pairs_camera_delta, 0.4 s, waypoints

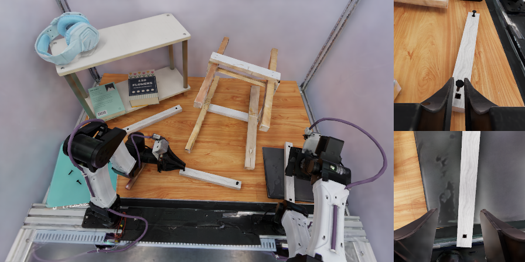R 360 146 785, 9 0 100, 98 18 -9, 56. L -58 134 849, 99 14 1, -10 77 -63, 9. Camera 846, 3 -57 -82

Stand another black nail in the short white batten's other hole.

R: position x=+0 y=+0 z=+0 grip=-1 | L: position x=-2 y=+3 z=+8 rotation rx=-1.0 ry=-2.2 rz=-1.6 grip=-9
